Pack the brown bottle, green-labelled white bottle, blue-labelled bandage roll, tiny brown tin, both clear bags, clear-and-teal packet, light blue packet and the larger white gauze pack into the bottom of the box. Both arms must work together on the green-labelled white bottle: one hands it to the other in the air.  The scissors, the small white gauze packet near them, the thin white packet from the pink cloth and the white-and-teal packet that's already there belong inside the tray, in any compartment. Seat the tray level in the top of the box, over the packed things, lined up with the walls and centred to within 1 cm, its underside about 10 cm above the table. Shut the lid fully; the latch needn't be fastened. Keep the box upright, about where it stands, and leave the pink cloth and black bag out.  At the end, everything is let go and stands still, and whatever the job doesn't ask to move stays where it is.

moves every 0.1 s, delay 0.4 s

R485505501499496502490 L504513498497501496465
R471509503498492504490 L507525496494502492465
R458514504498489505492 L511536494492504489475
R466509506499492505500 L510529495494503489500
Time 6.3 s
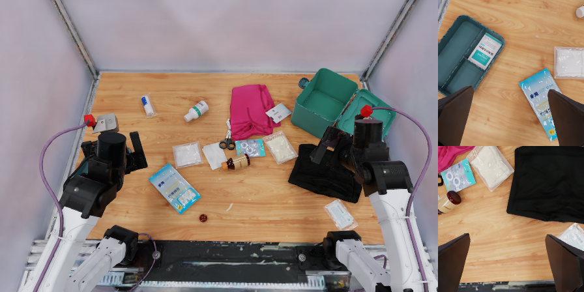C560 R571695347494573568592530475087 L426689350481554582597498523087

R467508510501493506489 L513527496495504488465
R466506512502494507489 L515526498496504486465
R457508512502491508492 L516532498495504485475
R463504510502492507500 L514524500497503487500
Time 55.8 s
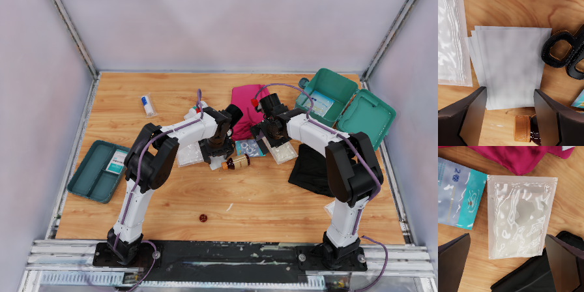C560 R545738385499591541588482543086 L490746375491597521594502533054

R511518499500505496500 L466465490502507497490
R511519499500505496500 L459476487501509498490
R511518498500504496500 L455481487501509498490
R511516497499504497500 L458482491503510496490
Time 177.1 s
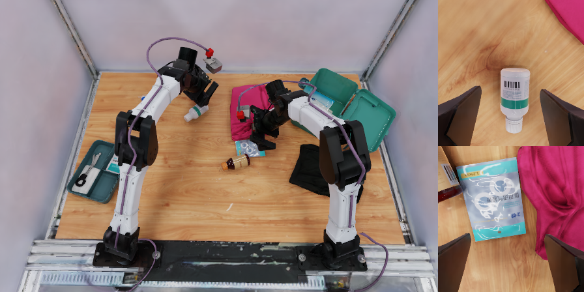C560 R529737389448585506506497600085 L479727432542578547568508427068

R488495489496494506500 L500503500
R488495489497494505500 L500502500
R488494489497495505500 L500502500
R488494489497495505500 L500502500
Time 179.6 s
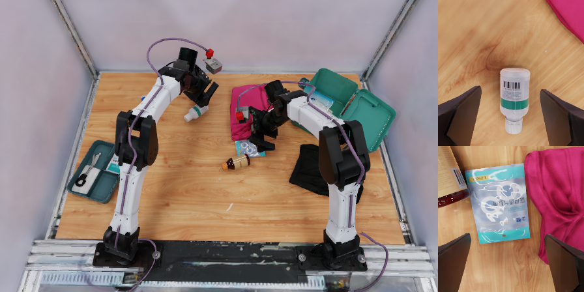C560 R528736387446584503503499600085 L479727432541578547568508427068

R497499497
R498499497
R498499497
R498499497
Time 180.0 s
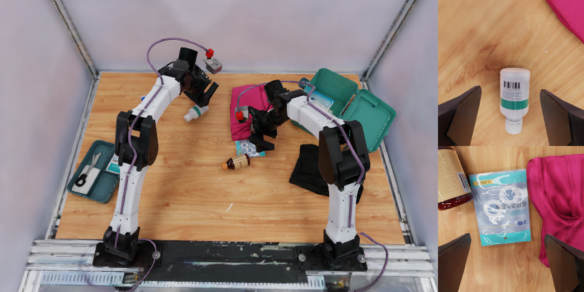C560 R527736387445583502502499600085 L479727432541578547568508427068

R497509496499498501500
R496519496499497500500
R496527496
R497534496
R499535495
R500530497
R499526499
R499524500
R500523499
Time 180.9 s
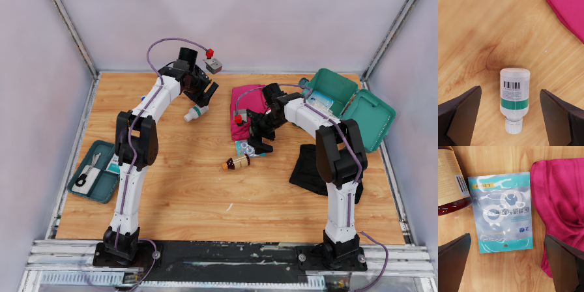C560 R526742386445584499500500600085 L479727432541578547568508427068

R500522497
R500518496
R501518496
R502517496
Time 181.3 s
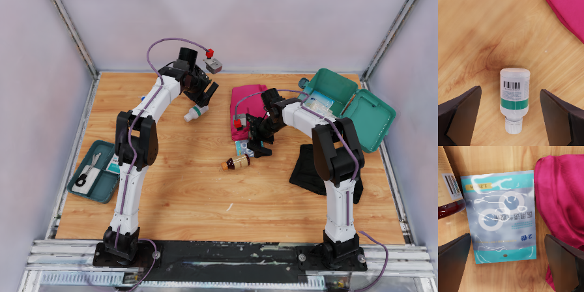C560 R526746387445583500499500600085 L479727432541578547568508427068

R502517495
R503514495
R503510495
R503507495
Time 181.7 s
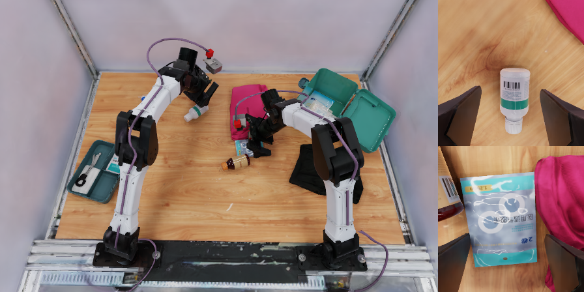C560 R525746387444583500499499600085 L479727432541578547568508427068

R503504495
R503504495
R503504495
R503504495499500499460
R503504495499500499460
R503504495499500499460
R503504495499500499460
R502504495499500499460
R502504495499500499460
R502504495
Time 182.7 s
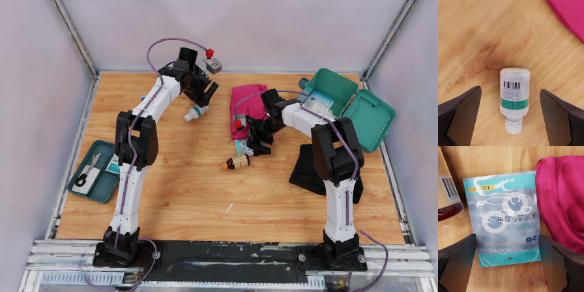C560 R525746387444583500499499600071 L479727432541578547568508427068

R503504495
R503504495
R503504495
R502504495
R502504495
R503504495
R503504495
R502504495
R502504495
R502504495
R502504495
R503504495
R502504495
R502504495
R502504495
R503504495 L500512499
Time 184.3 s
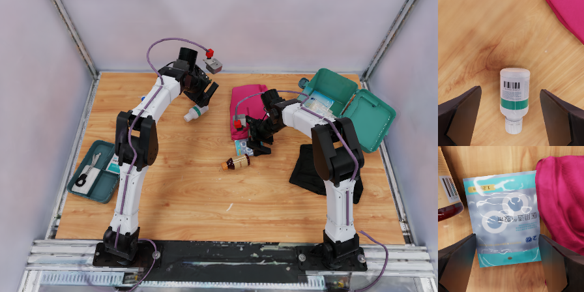C560 R525746387444583500499499600071 L479727432541578547568508427068

R502504495 L500523499500501500500
R512498497 L500533498
R521492497 L500539498
R524478497498502499490 L501535500
R524463498498504499490 L502531503
R519460500499505499490 L502525503
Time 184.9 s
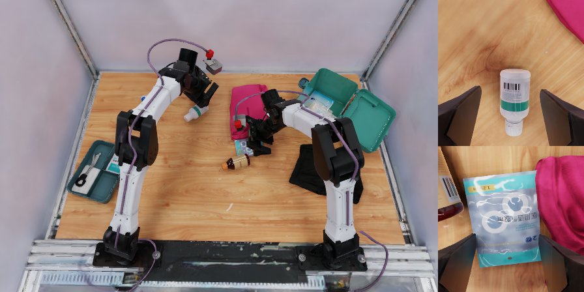C560 R525746387444583501499499600071 L479730432541578547568508427068

R512449501502508500490 L502524501
R509441504503511501490 L501524500
R508446504503512501490 L500521499
R516452502502519501490 L500524498
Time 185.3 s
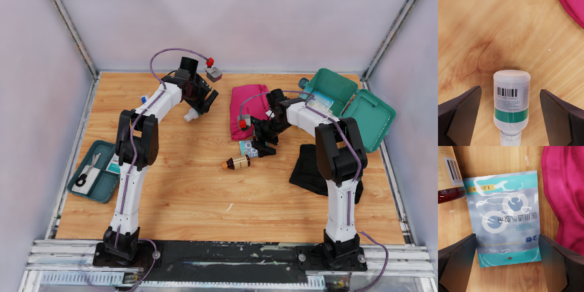C560 R530745385445583497500503600071 L479737431541578546568508427068

R524462499501524500490 L500526498
R532469494499530500490 L500526497
R536474492499532499490 L500526497
R535475494500534499490 L499521496
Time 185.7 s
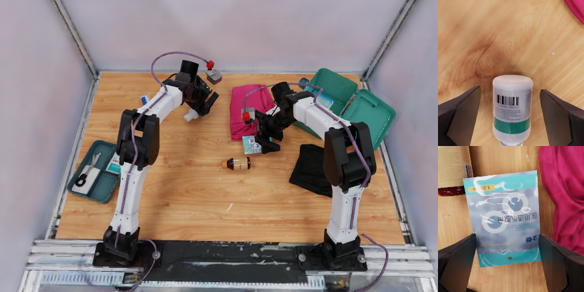C560 R532732384444583502506502600071 L480741432542577548568508427068

R533476497501534499490 L500516497
R533476497501534500490 L499513496
R534477498501535500490 L499512496
R535477498501535500490 L499510495
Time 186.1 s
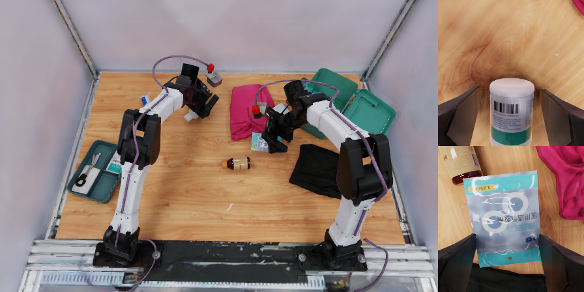C560 R539726379446583510527506596071 L480744432542577547568508427068

R535477497502535500490 L499507495
R534478500502535500490 L499503495
R534478502502535500490 L499500495
R533478508502535500490 L499500495
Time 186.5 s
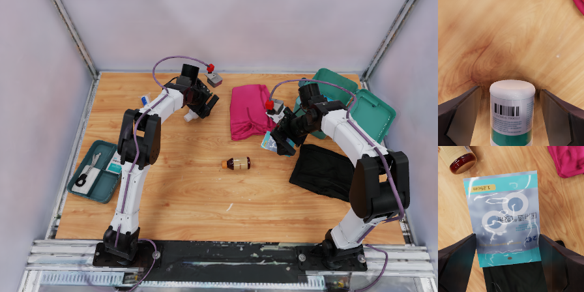C560 R548721374451584523553508585071 L480745433542577548568509427068

R533480512501535500490 L499500495
R532480517501535500490 L499500496498501501460
R532478522502535500490 L499500495498501501460
R531473531503536500490 L499500496499501501460
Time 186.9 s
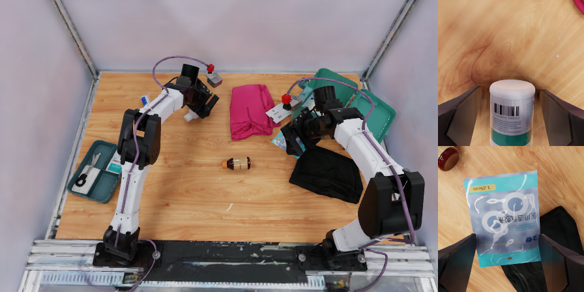C560 R556716371460584535575508566071 L480745433542577548568509427068

R530469539505536500490 L500499498500501500460
R530471546505536501490 L500499498500501500460
R530476548503536501490 L500499498500501500460
R531477549503536501490 L500499498
